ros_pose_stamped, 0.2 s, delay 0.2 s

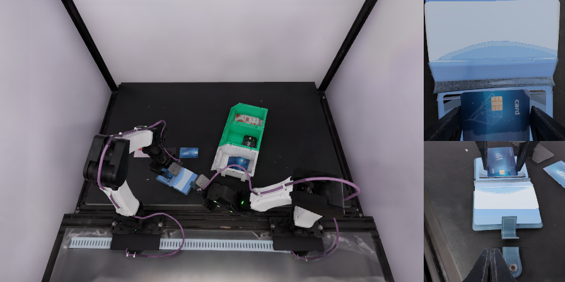R 120 66 72, 42 70 -58, 86 -51 0, 0. L 224 205 25, -19 -28 -94, -86 50 3, 53. Camera -182 -3 965, 51 3 -86, 2 -100 -2
right_pose: {position: {x: 0.1203, y: 0.0664, z: 0.0722}, orientation: {x: -0.770, y: -0.441, z: -0.401, w: 0.228}}
right_gripper: {position: 0.0000}
left_pose: {position: {x: 0.2243, y: 0.2048, z: 0.0245}, orientation: {x: 0.494, y: -0.853, z: 0.073, w: 0.156}}
left_gripper: {position: 0.0531}

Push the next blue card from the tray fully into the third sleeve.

right_pose: {position: {x: 0.1206, y: 0.0664, z: 0.0721}, orientation: {x: -0.770, y: -0.440, z: -0.402, w: 0.227}}
left_pose: {position: {x: 0.2240, y: 0.2048, z: 0.0230}, orientation: {x: 0.494, y: -0.853, z: 0.072, w: 0.156}}
left_gripper: {position: 0.0492}
